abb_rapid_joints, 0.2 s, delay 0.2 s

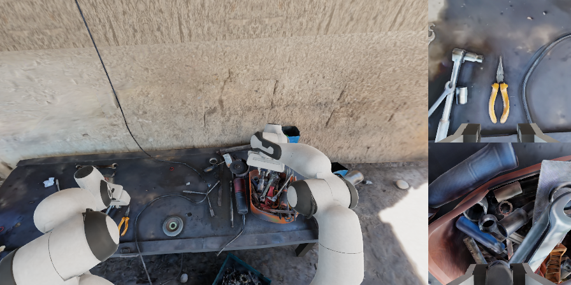R joints -4 50 9 -75 5 95 66, 636 -235 123, -48 17 -86, -32 -95 -1, 18. L joints 29 7 -2 -136 1 142 73, 452 533 186, 0 0 -100, -4 -100 0, 29. Camera -45 29 1133, 68 0 -73, -4 -100 -3
T_ROB_R: MoveAbsJ [-3.5,49.5,9.3,-74.5,4.7,95.5,66.4], vmax, fine, tool0;
T_ROB_R: g_MoveTo 17.7;
T_ROB_L: MoveAbsJ [29.4,6.6,-2.4,-135.6,0.5,142.1,73.4], vmax, fine, tool0;
T_ROB_L: g_MoveTo 29.4;

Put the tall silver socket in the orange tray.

T_ROB_R: MoveAbsJ [-3.6,51.1,9.3,-73.1,4.6,96.1,67.1], vmax, fine, tool0;
T_ROB_R: g_MoveTo 0.0;
T_ROB_L: g_MoveTo 29.2;
